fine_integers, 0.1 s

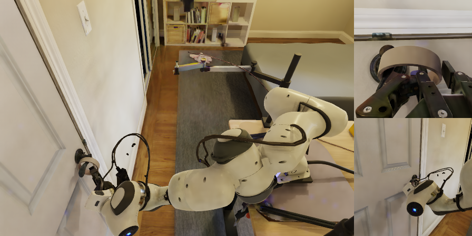R 800 42 59, 62 -77 -17, -11 13 -99, 27. Camera 434 540 859, 0 -72 -69, -100 0 0
80019,4247,5908,-7120,19994,-16843,2716

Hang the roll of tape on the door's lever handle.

80025,4483,5904,-7120,19994,-16843,2656
